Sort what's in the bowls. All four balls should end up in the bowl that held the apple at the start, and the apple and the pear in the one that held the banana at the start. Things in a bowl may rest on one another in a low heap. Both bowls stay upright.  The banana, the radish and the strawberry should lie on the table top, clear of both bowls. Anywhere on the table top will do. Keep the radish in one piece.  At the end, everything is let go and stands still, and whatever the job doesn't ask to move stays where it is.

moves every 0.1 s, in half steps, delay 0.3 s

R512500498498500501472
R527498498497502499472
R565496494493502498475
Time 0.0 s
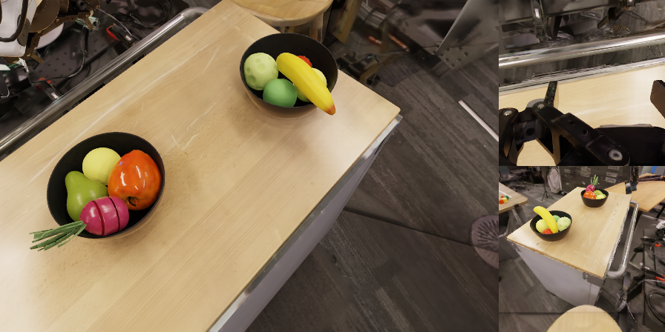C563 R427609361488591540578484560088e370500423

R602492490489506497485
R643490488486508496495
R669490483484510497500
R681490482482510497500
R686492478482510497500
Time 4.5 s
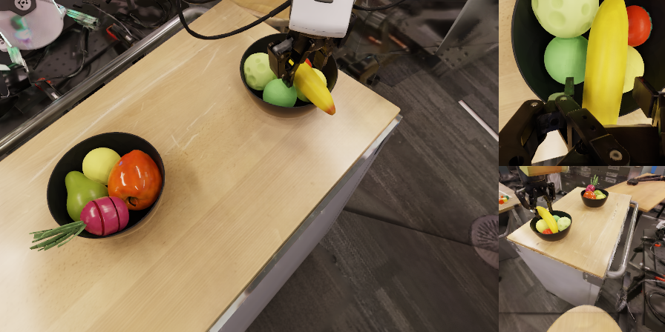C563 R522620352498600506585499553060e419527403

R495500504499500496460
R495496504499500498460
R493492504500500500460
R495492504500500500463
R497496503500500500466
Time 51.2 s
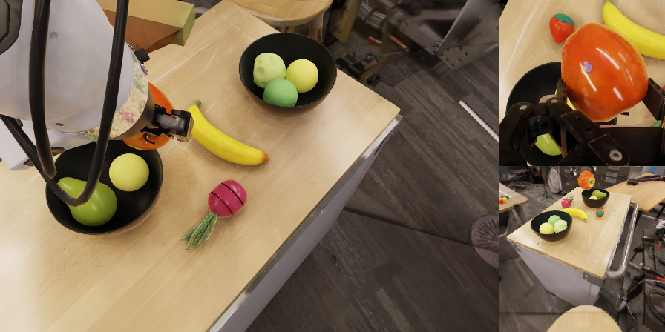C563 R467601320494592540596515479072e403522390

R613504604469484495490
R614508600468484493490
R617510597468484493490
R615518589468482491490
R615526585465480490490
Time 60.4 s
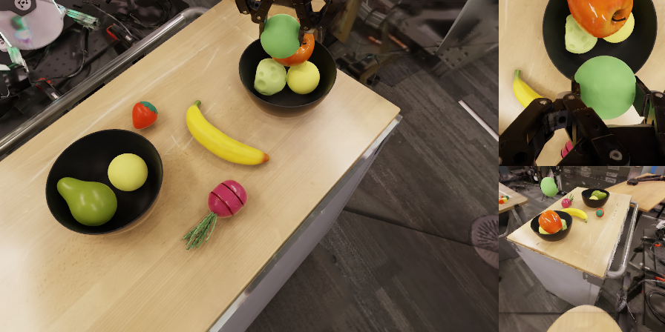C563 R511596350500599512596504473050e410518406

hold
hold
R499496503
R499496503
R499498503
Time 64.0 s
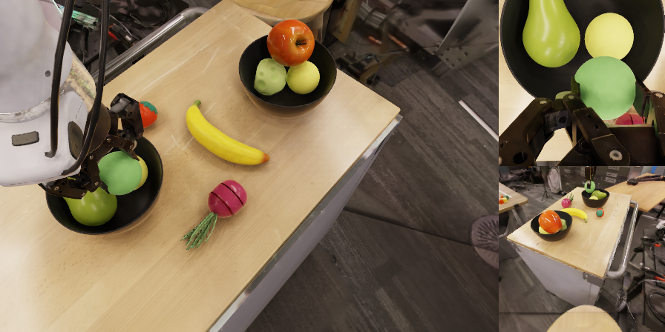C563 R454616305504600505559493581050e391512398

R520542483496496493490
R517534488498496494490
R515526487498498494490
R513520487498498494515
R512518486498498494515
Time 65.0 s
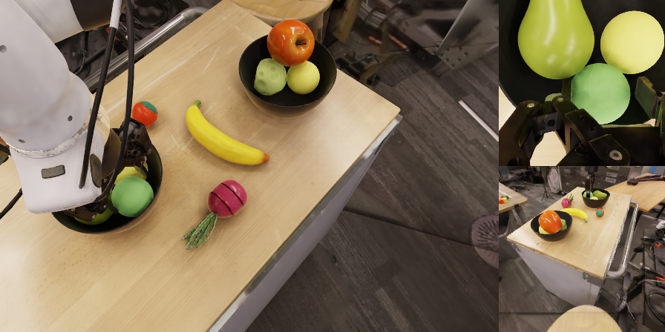C563 R455628304505600505556493583064e393514394

R501496496
R501496497
R502496499
R502496499
hold
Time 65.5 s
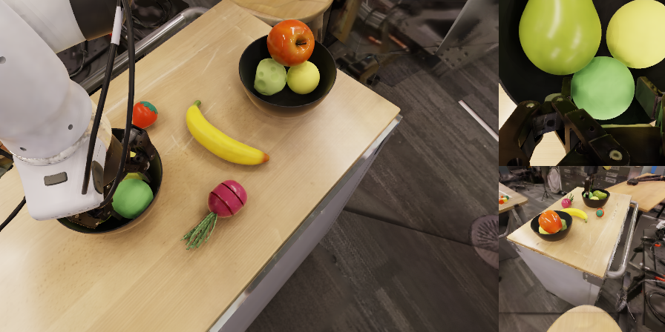C563 R456629303507600504555493583065e394515394

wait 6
R498488501
R496474501
R500444506
R503418516
R527406544503486497510
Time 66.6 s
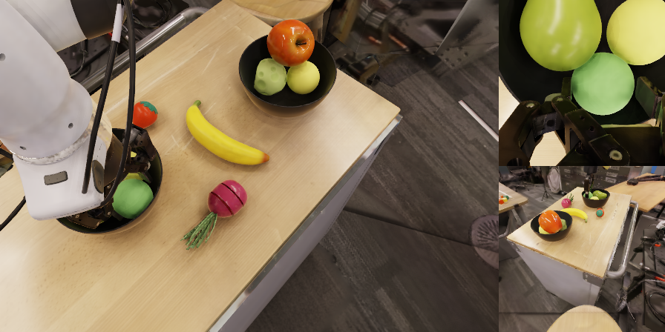C563 R456628302508600503555493583065e394515394

R549406568502470493510
R577426597505450488508
R597446618505436484500
R607466630507432483500
R608478633509430482500
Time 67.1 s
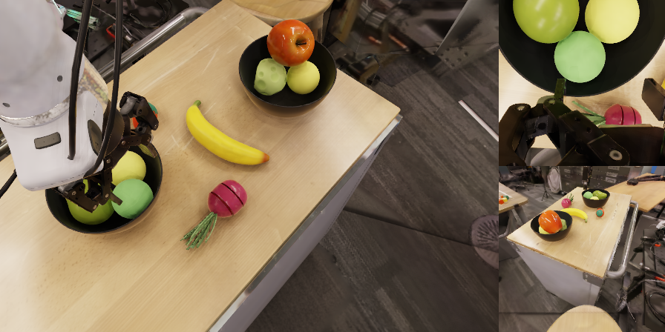C563 R462615306511599504547492588075e392512398

R606482634512432484500
R603482631512432484500
R606478626512432484500
R610476620514432485500
R603478605515436487500
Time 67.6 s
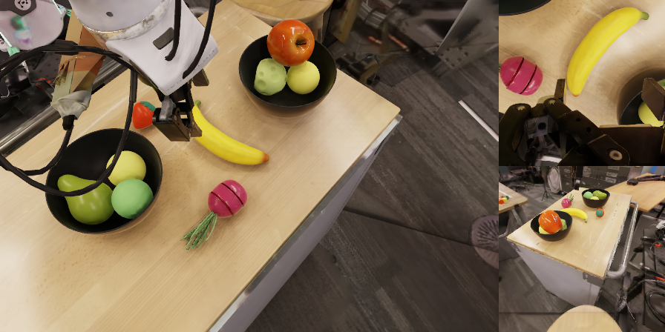C563 R485608330519597515505484599075e393510403

R598486590515442489500
R575494562513456494500
R557500539510468497500
R532504515508482498500
R518504503506490498500
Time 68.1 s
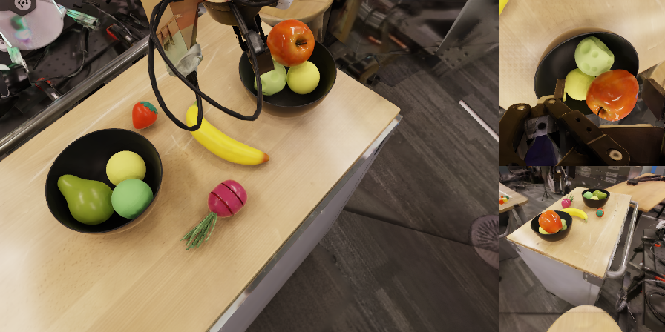C563 R505602355518593530461478590075e399512404

R505502496504496501500
R501502497
hold
hold
hold
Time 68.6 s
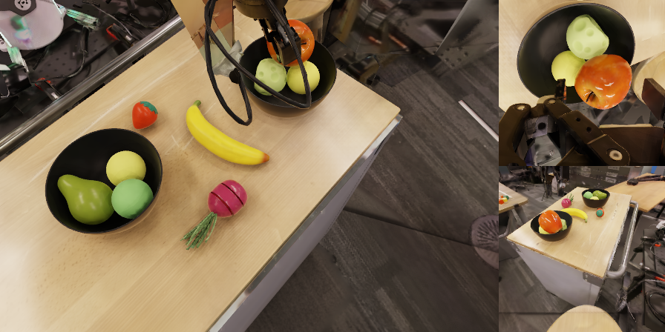C563 R510603357517593533455477586075e402515402

R501502497
hold
hold
hold
hold
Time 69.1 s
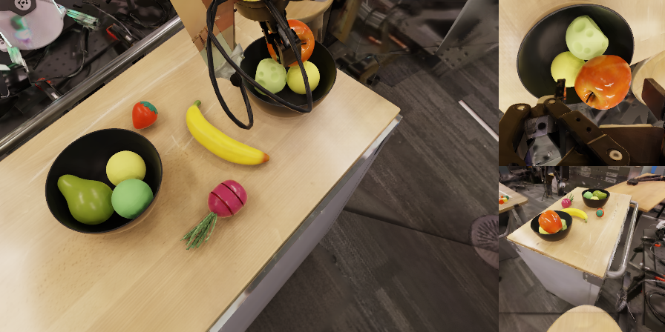C563 R509603357517592535455476586075e403515401

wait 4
R496514499
R494526502
R490562507
R487596513499500498500
R490614516
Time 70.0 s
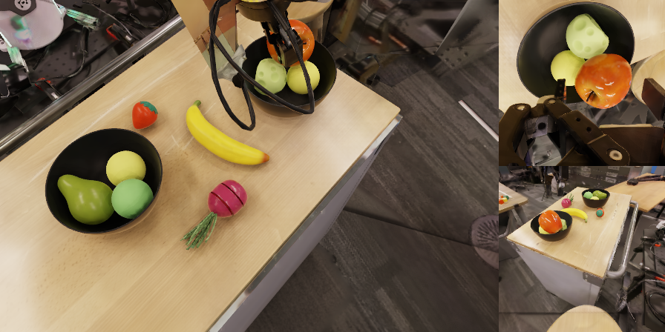C563 R510603357516592535455475586075e403516400

R493616519
R499594521
R504570520
R506550519
R507540517
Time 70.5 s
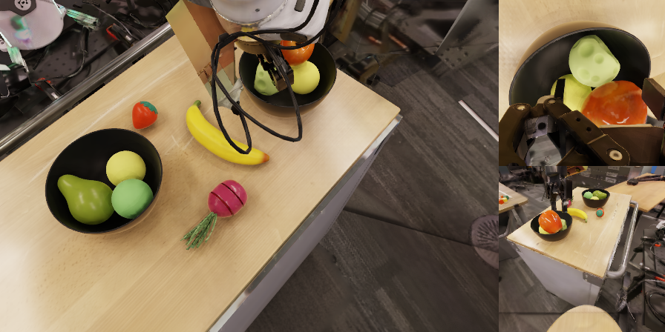C563 R508621359515592536454474585075e405518399

R507536517
R507536517
R506528513
R504518507
R503512503
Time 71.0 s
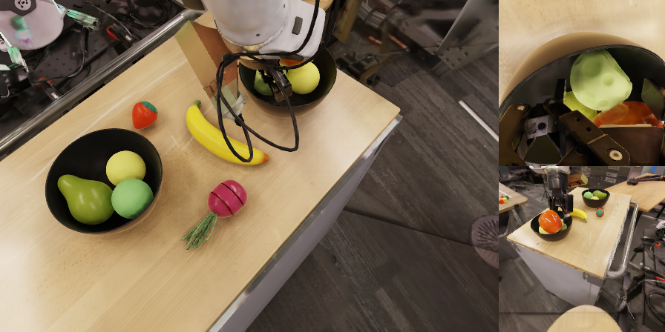C563 R509628362516592537454474585075e407520398

R503506501
R503506503497502497460
R501506504497502497460
R499506504497502497460
R497504503497500499460
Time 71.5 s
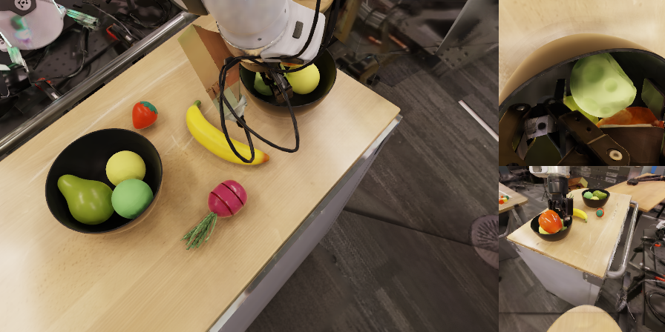C563 R510630362516592536454474585073e408520398

R494504502497500499460
R494504502498500501460
R491498492498500501460
R489494485
R482480470
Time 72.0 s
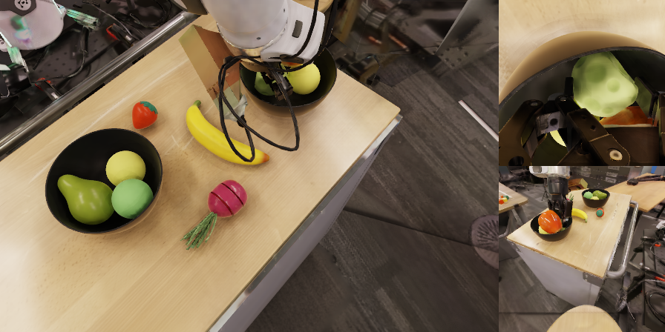C563 R510630363517592535454476586060e407520398

R475468455
R477432461
R483396474
R489364487
R494346494
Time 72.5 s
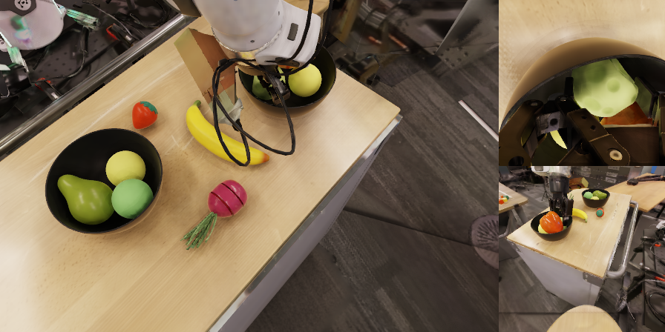C563 R509630359518592534455477586060e407519398

R491348492
R486356488
R479392480502502506490
R473424475502504508490
R476458478502504508490
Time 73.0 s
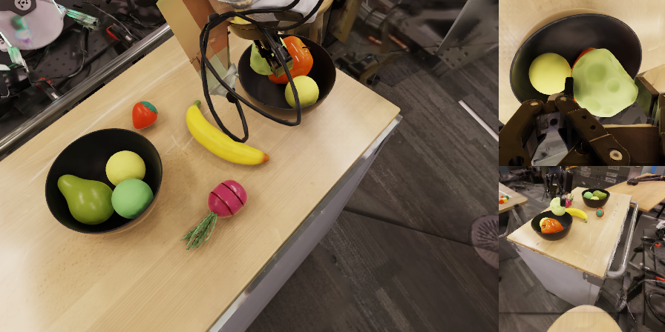C563 R508605357520592534452478585060e401514402

R482480483503504510490
R488488489503502510490
R491488492502502508490
R493488492502502508490
R495488491502502508490
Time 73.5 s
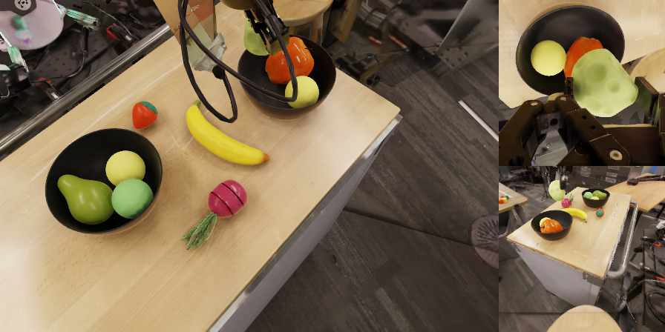C563 R506597355520592534453478585060e399512403

R496490489500502506490
R498494488
R501500491
R503504497
R503504501
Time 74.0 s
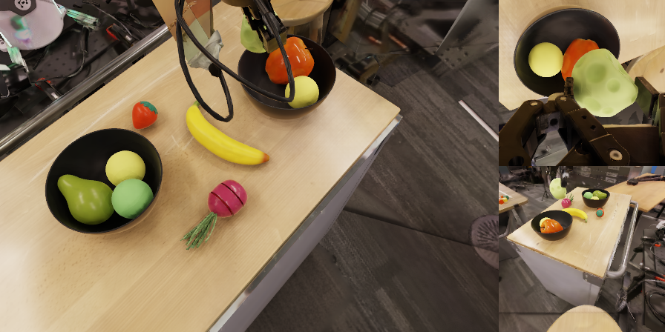C563 R505596355518592535454476586060e399513403

hold
hold
hold
hold
hold
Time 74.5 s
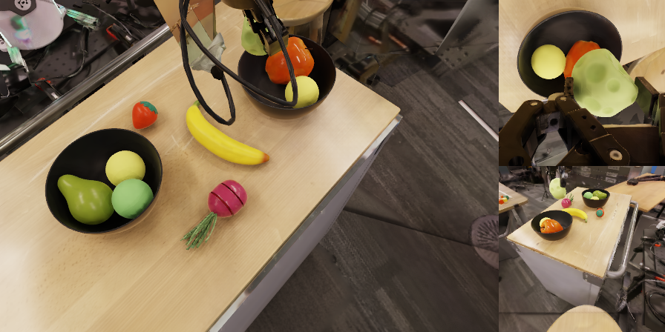C563 R505596354517592535454476586060e399513402

R489500493
R481504485496500501490
R454510462493500504490
R432516444488500508490
R402524424484500509490
R379532411480498511490
R364534405480496511490
R360534404478496509490
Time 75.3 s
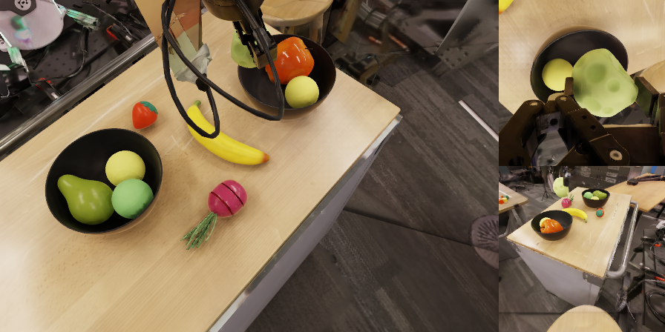C563 R500598347515594531456478587060e398513401

R364536405476496510490
R367536406474496510490
R379540419474496510490
R394542431476496510490
R420546454484494503490
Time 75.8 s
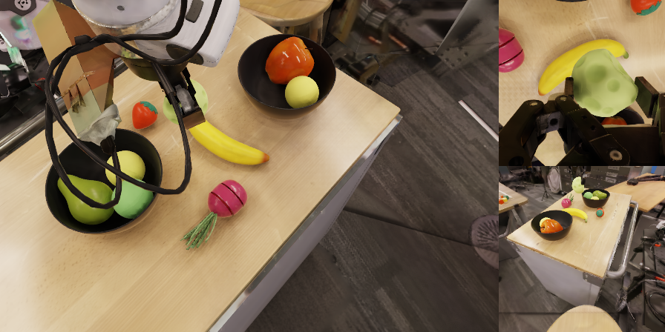C563 R473605324504598518459485590060e394512399

R441550473489494499490
R463548491495494497490
R477546501495494497490
R489540506497494497490
R496538506497494497490
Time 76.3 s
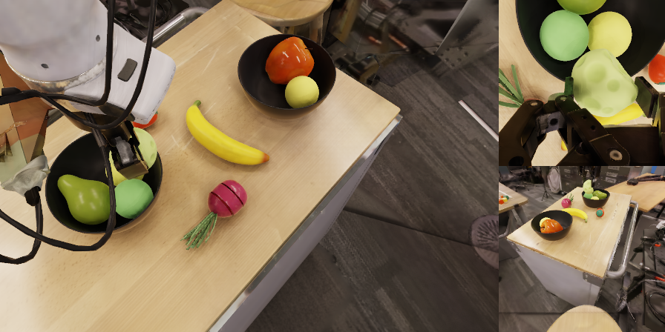C563 R459612313499600509460491591060e391511399

R497528505497494497490
R499520503497494497490
R499514503497494497514
R501510502497494497512
R501510502497494497512
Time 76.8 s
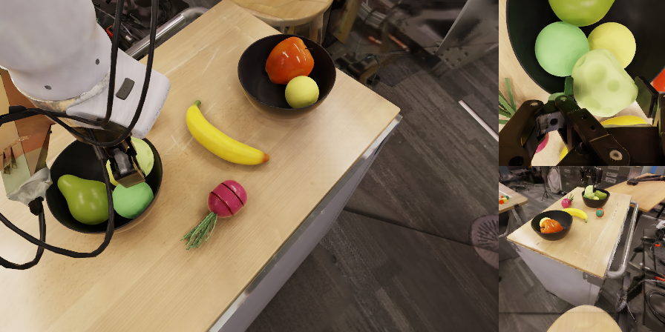C563 R458618314498600509460491591060e391511398

R501510502497494497506
R499494503497496497500
R497476503
R485452499
R472432498
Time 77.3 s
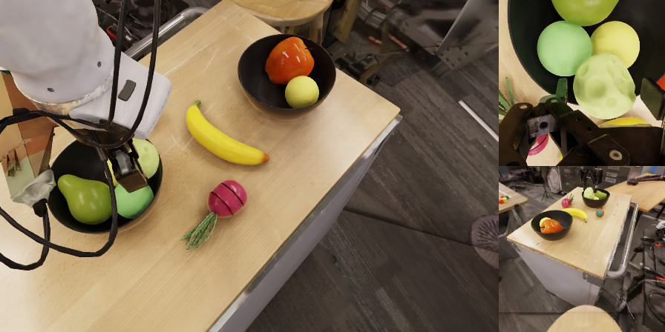C563 R458619313499600508459492591072e391511398

R460432498483514493507
R449442499469528487507
R440456504451544484505
R429468514442554483500
R431476526445552486500
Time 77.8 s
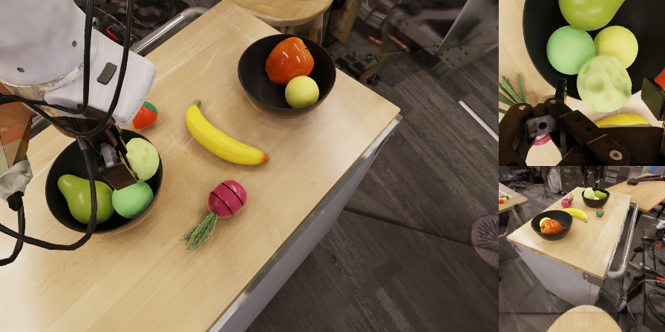C563 R456612310502600502460499592077e388509402

R437480533452546488500
R455484531470532491500
R472486524485520492500
R483488514494512494500
R491488505497508497500
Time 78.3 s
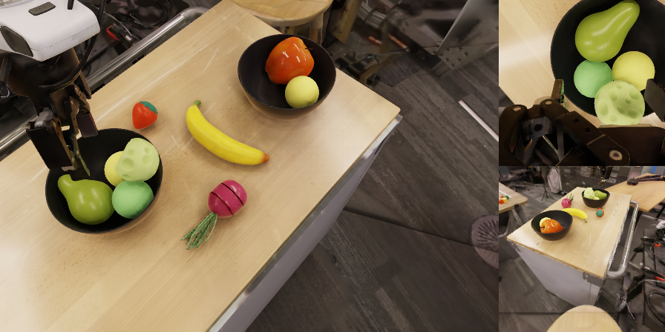C563 R446608308505594467486533593079e377502416

R492490501497508497500
R493492498497506499500
R494492500
R494494500
R494496500
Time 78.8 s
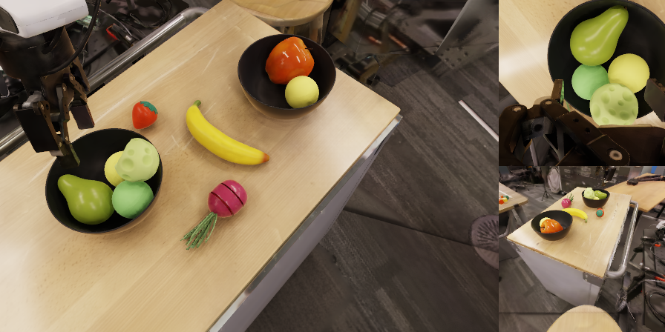C563 R444607311506593463492537592079e374501420

R496498501
hold
hold
hold
hold
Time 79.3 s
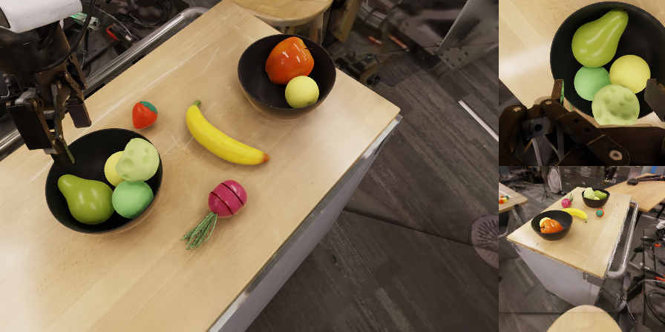C563 R443606311506592462493538592079e373501420

R499512496
R495522491
R487552479499500504500
R483578468498500507500
R487594460
R492600456
R502584460
R505566463
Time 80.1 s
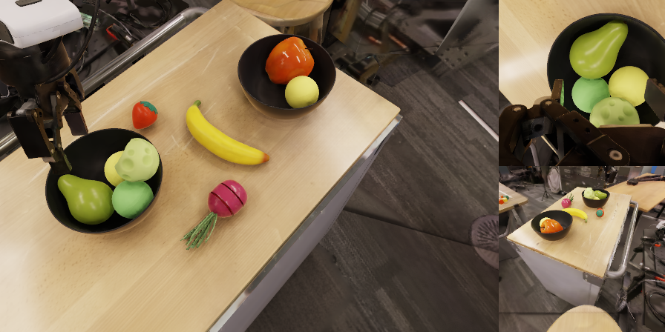C563 R440611309503592461492539592079e375501418

R510550465
R512540465
R512536465
R512536465
R510528467
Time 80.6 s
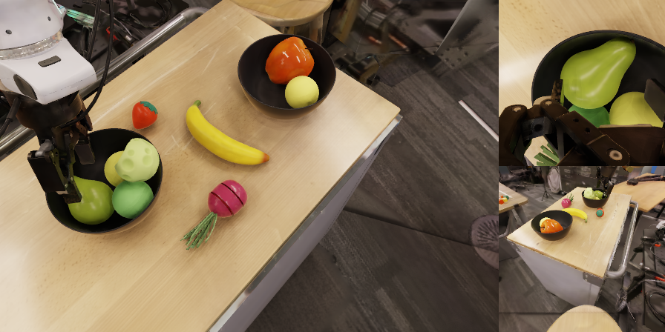C563 R439625306502593462492538592079e380504410

R510518472
R508514474
R506514479
R507514481500500500460
R505514482500500500460
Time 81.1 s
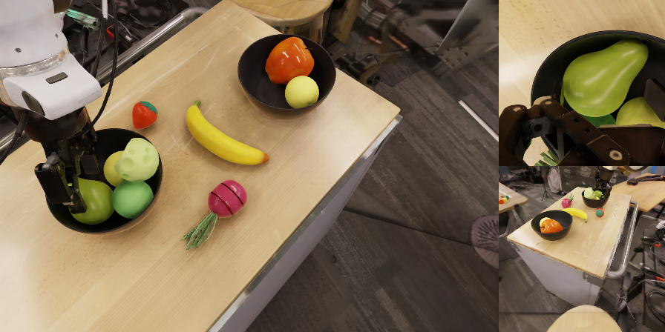C563 R439628304503592462492538592079e382506406

R505512484500500500460
R504508486500500500460
R502506493500500500460
R501506497500500500460
R500496500502500499460
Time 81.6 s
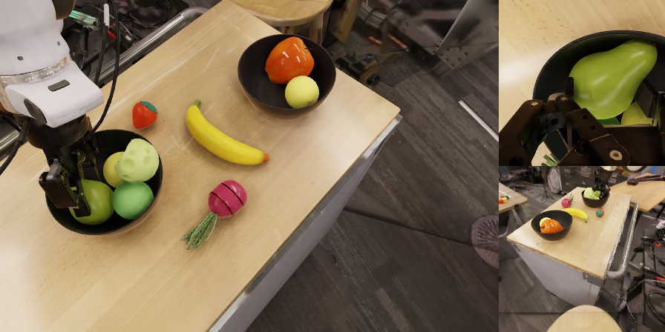C563 R440629302503592461492539592060e383506405

R500484500
R500456500
R502428499
R501392502
R499364511
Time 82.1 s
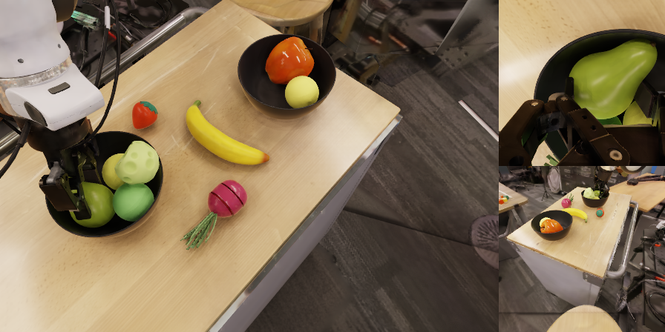C563 R440629301503592461493539592060e383506405

R505354522
R509358533
R513392540
R518424543504496501490
R514458537507496502490
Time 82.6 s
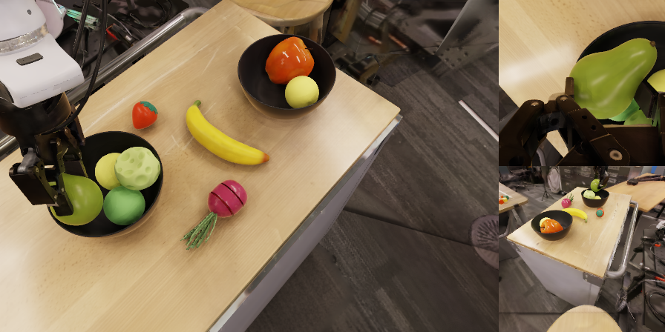C563 R441613297503592460494540591060e380504410

R509478533507496502490
R504486526506498500490
R502486525506498500490
R501486523506498500490
R501486523506498500490
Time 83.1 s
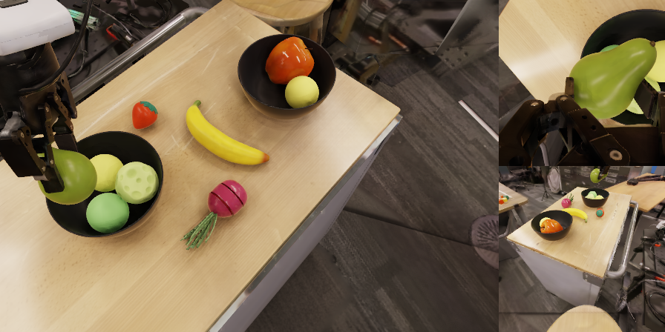C563 R443602300502591459493541591060e377502415

R502484520
R501484516
R499490511
R497496505
R499502503
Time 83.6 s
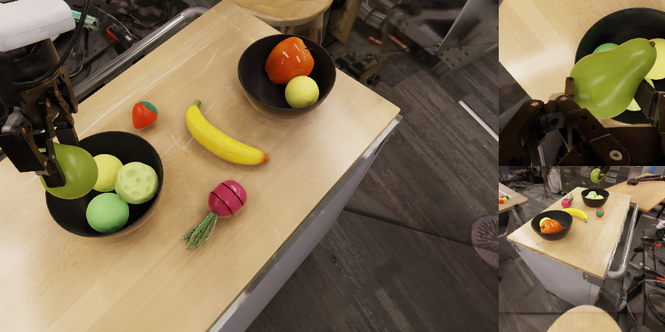C563 R444601302502592462493538592060e376502416

R498506501
R498506501
R498506501
R498506501
R499504498
hold
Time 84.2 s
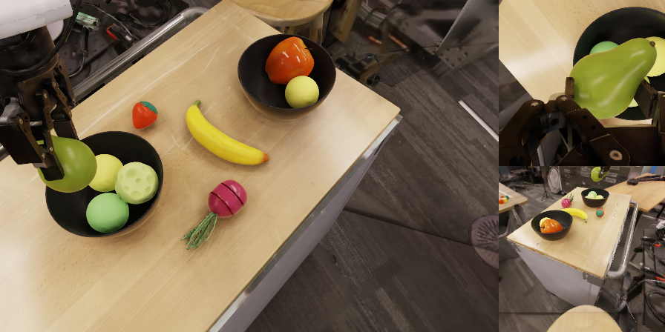C563 R444600303502593462492538592059e376502417

hold
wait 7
R512502505500498500490
R521504514503498501490
R555508539507494508490
R585510563513490513490
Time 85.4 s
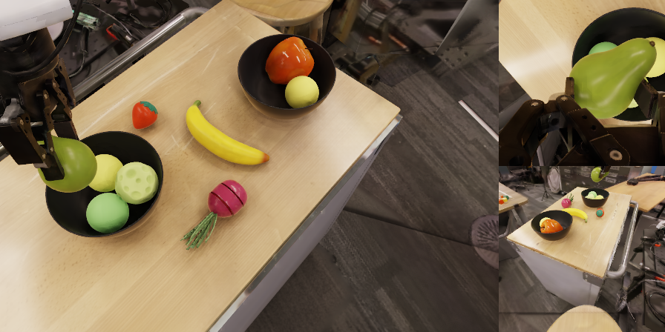C563 R443600303502593462492538592059e376502417

R617510589519488519490
R639508598520488523490
R648508602521488525490
R651510598521488527490
R650512595521490527490
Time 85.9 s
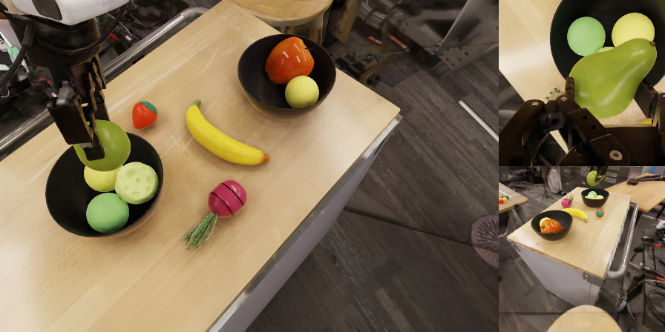C563 R455602313500595467483532593059e379502416

R650514593520490529490
R651514590520490529490
R653514591518492530490
R650526586519490532490
R642538582517490534490
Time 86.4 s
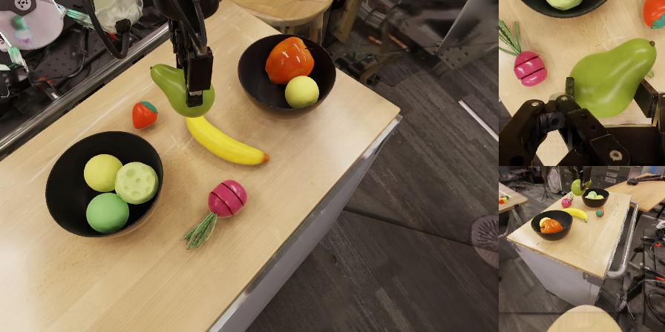C563 R482604335488597479468517593059e393508411

R614562562513494527490
R589580541507498521490
R550588511500502515490
R520584496497504511490
R499562484494506508490
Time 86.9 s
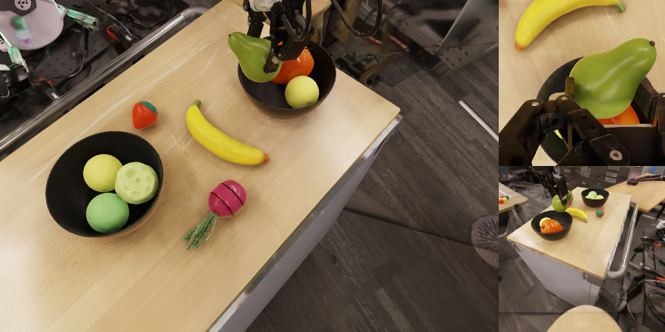C563 R506611354474596488456499590059e414521405

R494544483493506504490
R494532481492504502490
R493526483492504501490
R491518486492504501490
R492512488490504501490
